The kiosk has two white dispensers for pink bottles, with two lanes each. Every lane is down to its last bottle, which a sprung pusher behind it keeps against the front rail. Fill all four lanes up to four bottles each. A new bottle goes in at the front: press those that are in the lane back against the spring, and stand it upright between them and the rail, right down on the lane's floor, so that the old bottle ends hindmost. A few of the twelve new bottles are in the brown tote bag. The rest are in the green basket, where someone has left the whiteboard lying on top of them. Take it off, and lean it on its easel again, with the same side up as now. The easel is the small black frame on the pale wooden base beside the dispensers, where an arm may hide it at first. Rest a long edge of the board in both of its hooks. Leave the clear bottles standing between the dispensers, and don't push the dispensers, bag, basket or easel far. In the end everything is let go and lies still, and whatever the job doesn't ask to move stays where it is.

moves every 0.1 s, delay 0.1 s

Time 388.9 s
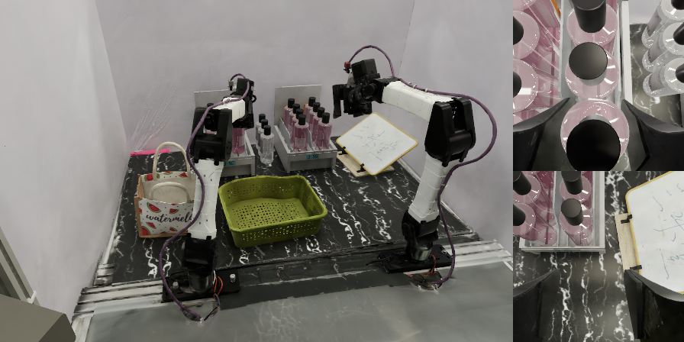C532 R581625546487551585599499516070 L486646564482553583598502520050

R500501502 L501489504504500499490
L501490503504500499490
R499501501 L501490503504500499490
R499501501 L501490503504500499490
R499501501 L501490503504500499490
L501491503504500499490
L501491503504500499490
L501491503504500499490
L501491503503500499490
L501491503503500499490
L501491503503500499490
L501491503503500500490
L501491503503500500490
L501491503503500500490
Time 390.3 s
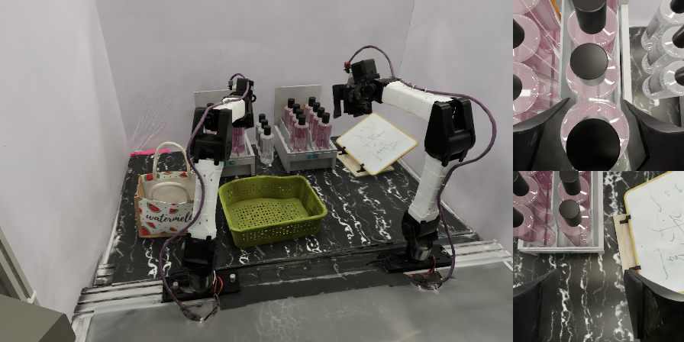C532 R582625546488550585599499515070 L486645564482552584598502520050

L501492503503500499490
L501492503503500499490
L501492503503500499490
L501492503503500500490
L501493502
L501495502
L501496501
L501496501
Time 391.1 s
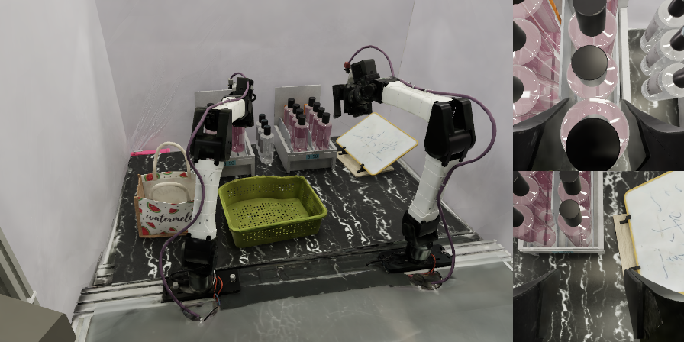C532 R582625546488550585599499515070 L486644565482551584598501520050

L501496501
L501496501
L501496501
L501496501
L501496501
L501499501
L501502501
L501508501
L502514501
L502515500
L502520499
L503524498
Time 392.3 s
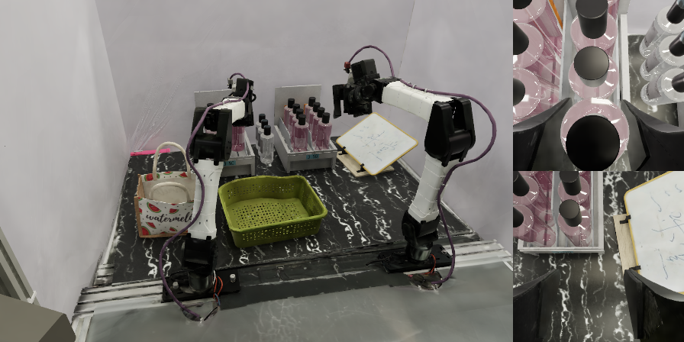C532 R582625546488550585599499515070 L485644566481548586598500521050

L503528497
L503528496496501500490
L504529493496502500490
L505530490496502500490
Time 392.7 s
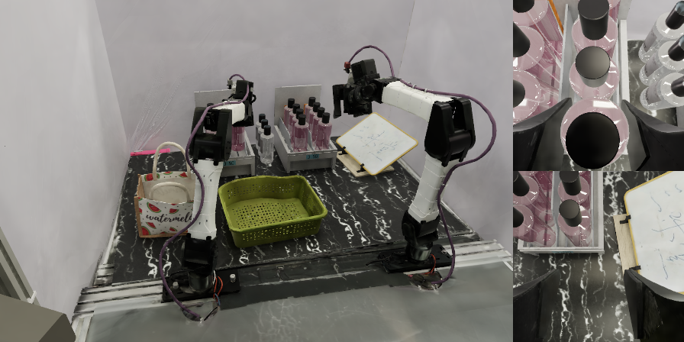C532 R582625546488550585599499515070 L485644566481545587598499522051

L505530488496502501490
L506530487495502501490
L506529485494502501490
L506529486493502502490
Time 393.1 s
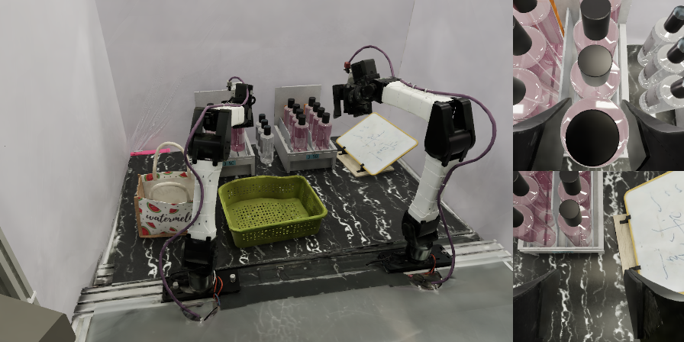C532 R582625546488550585599499515070 L485644566481541589598498522051

L505530487492503502490
L505530488491502502490
L504530488490502502490
L505530488490503502490
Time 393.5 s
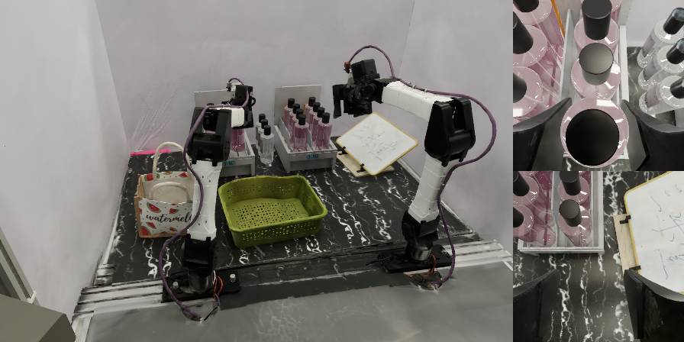C532 R582625546488550585599499515070 L485644565481539590597497522050

L504530488490502502490
L504529489490502502490
L503527489490502502490
L503523490491502502490
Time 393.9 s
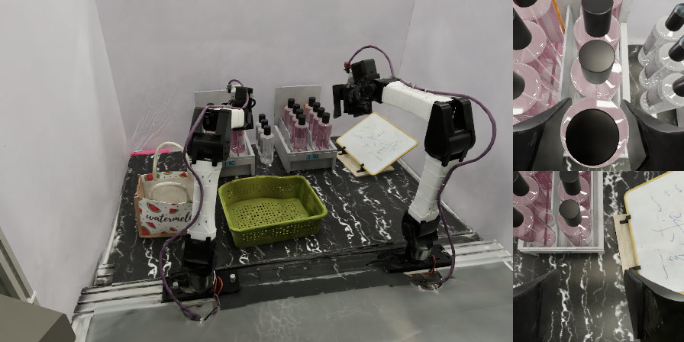C532 R582625546488550585599499515070 L485645565481539590597498522050

L502521491492502501490
L502517493493502501490
L502512495494501501490
L502508497496501500490
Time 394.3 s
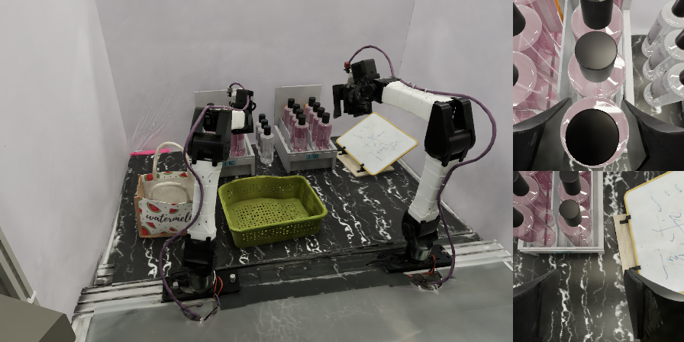C532 R582625546488550585599499515070 L485649563481543588598500522050

L502505499
L502502501
L501501502
L501501502
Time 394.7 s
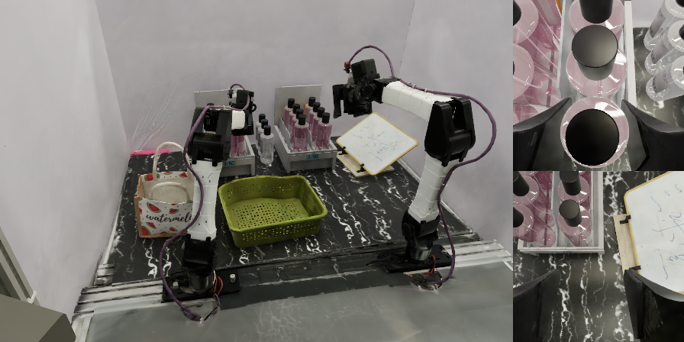C532 R582625546488550585599499515070 L485650562481546587598501521050

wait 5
L501500501500500500521
L502499502500500500521
L502499502500500500520
L501505499
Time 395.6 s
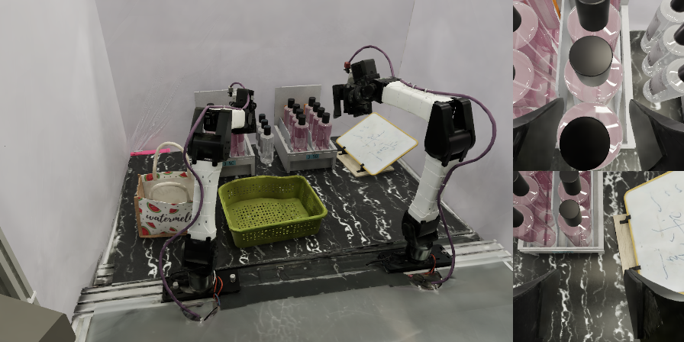C532 R582625546488550585599499515070 L486648563482544588598499521069

L500513496496500501500
L500516495496500501500
L501510487496500501500
L503505478496500501500
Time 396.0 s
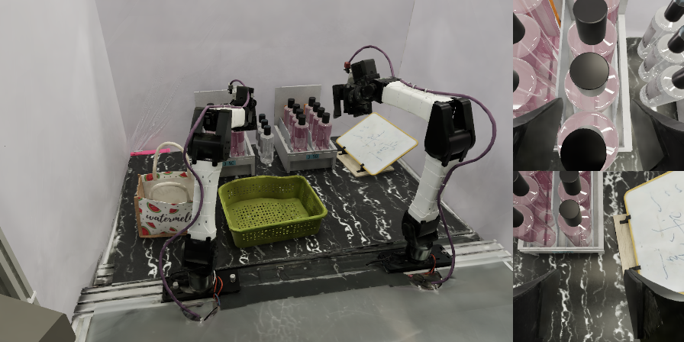C532 R582625546488550585599499515070 L486646564482543589598499520070

L506494462496500501500
L508475449
L507452444
L505441445502497500500
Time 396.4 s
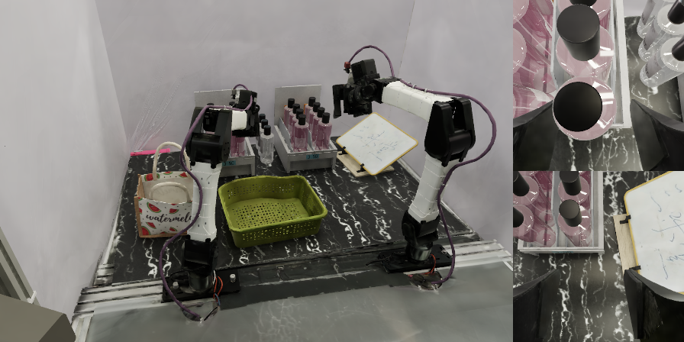C532 R582625546488550585599499515070 L489647555484547587598501518070

L502440450501496500500
L498449453497495501500
L495464463495495501500
L494472471495495501500
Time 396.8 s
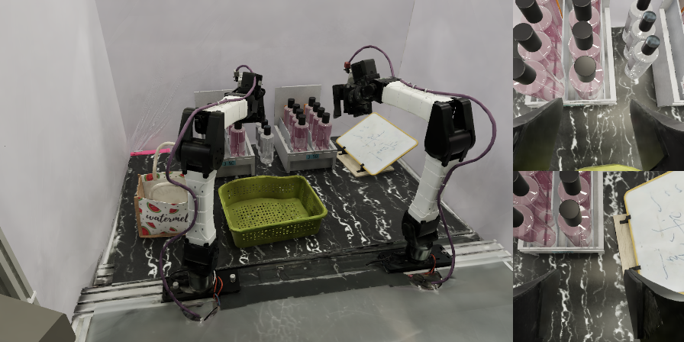C532 R582625546488550585599499515070 L493626542486542590599499516070

L492487479495495501500
L491496484496496502500
L492499489497496501500
L493498491498496501500
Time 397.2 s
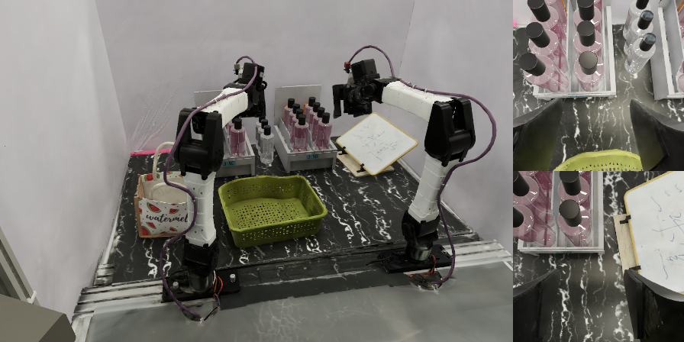C532 R582625546488550585599499515070 L493622538485544588598500517070

L493496492499497501500
L493495492500497501500
L494494494
L496494495
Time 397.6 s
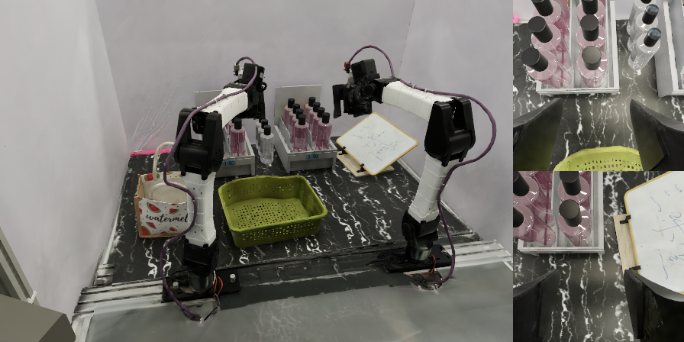C532 R582625546488550585599499515070 L493622537483546587598501519070

L498497497
hold
L500504501
L501505501
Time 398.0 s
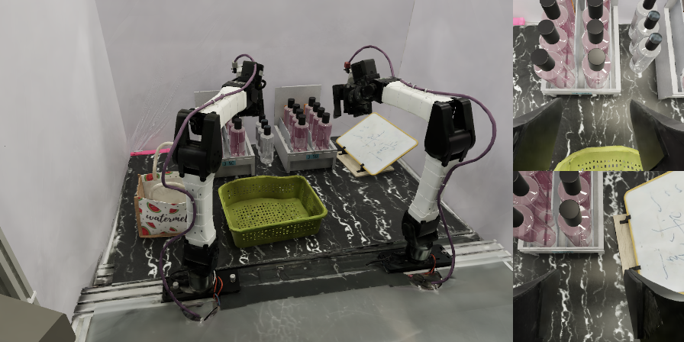C532 R582625546488550585599499515070 L492620536482544588598500520070

L501505501
L501505501
L501504501
L501504501
L501504501
L500504501
L501504501
L501504501
L500504501
L500504501
L501504501
L501503501
L501503501
L501502501
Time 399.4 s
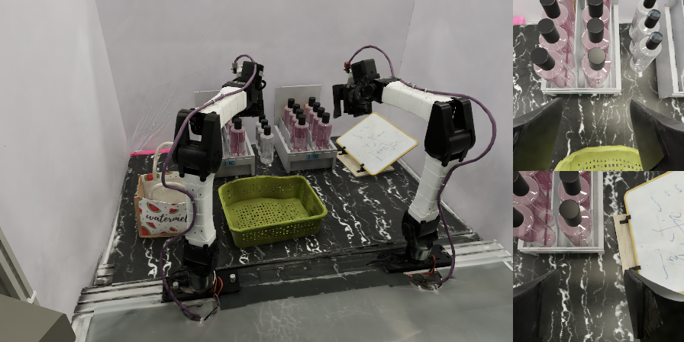C532 R582625546488550585599499515070 L491620536481544588598501520070

L501502501
L501502501
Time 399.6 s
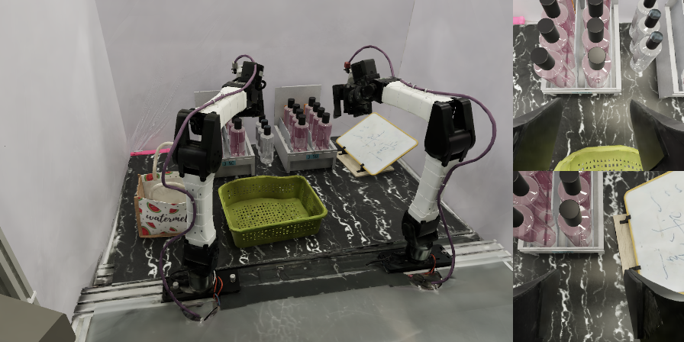C532 R582625546488550585599499515070 L491620536481545588598501520070

done
